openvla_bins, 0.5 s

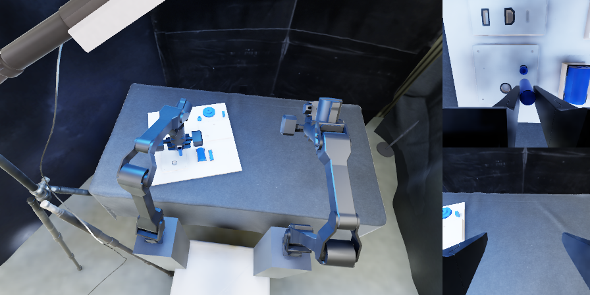R 286 -86 834, 4 -33 94, 100 8 -1, 86. L -171 7 1004, -8 44 89, 98 -12 15, 13. Camera 952, 2 -51 -86

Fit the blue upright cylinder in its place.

128 128 128 128 128 128 255 110 151 131 123 126 129 0
